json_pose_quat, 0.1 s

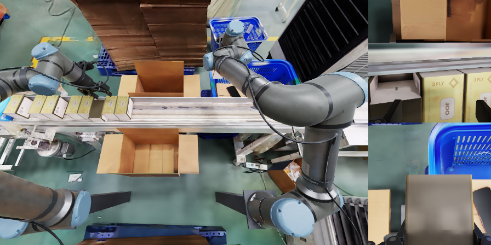R 820 -324 74, 25 -1 -97, 0 -100 1, 68. L 556 341 113, 0 -29 -96, 0 -96 29, 87. Camera 102 -91 816, 39 -1 -92, 0 -100 1
{"right": {"position": [0.820, -0.324, 0.074], "rotation": [0.003, 0.992, -0.002, 0.124], "gripper": 0.068}, "left": {"position": [0.556, 0.341, 0.113], "rotation": [0.147, 0.989, 0.000, -0.001], "gripper": 0.087}}

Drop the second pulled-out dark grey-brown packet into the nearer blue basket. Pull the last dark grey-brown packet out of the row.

{"right": {"position": [0.886, -0.439, 0.032], "rotation": [0.003, 0.992, -0.004, 0.125], "gripper": 0.045}, "left": {"rotation": [0.147, 0.989, -0.001, 0.000], "gripper": 0.088}}
